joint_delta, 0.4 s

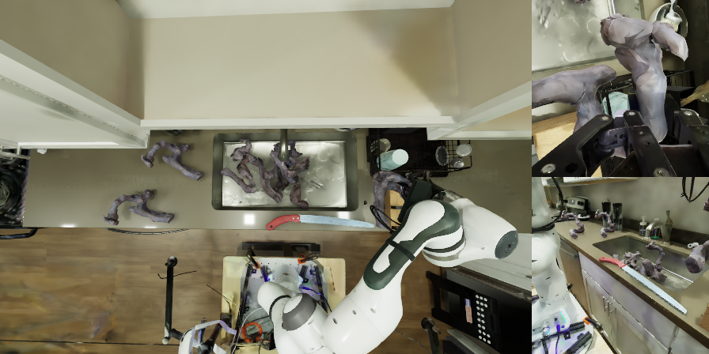R joints -25 1 -22 -92 31 104 43, 513 -367 325, 48 19 -86, 88 -11 47, 27. Camera 420 54 1150, 9 6 -99, 5 -100 -6

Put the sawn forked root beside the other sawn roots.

R529387549381442542547473
